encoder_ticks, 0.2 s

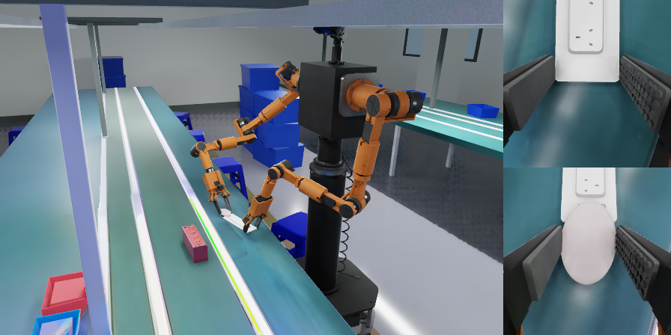R joints 136 -66 -127 -56 75 93 -96, 415 -216 23, -19 52 -83, 94 34 0, 46. L joints -90 -100 149 -97 0 80 12, 349 -30 13, 15 -40 -90, -94 -33 0, 55. Camera 850 1348 827, -32 -88 -34, -94 34 0
3592,1300,608,1410,2898,3106,951,46,1020,915,3747,948,2046,2962,2181,55

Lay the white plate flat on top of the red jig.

3600,1309,608,1427,2905,3112,927,40,1020,915,3747,948,2046,2962,2181,43
